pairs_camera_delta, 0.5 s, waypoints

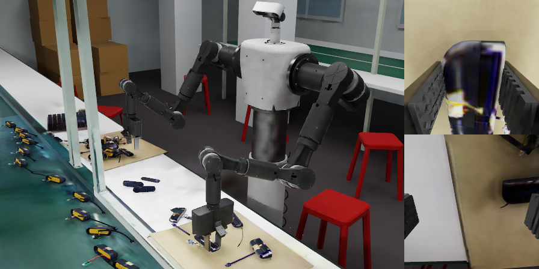R -340 47 2159, -1 94 34, -54 -29 79, 80. L 35 358 1437, 0 94 34, -80 21 -57, 36. Camera 872, 0 -94 -34

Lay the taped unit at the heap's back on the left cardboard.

R: position x=-1 y=-1 z=+2 | L: position x=-1 y=+19 z=+8 rotation rx=+0.1 ry=-0.1 rz=+0.5 grip=-36
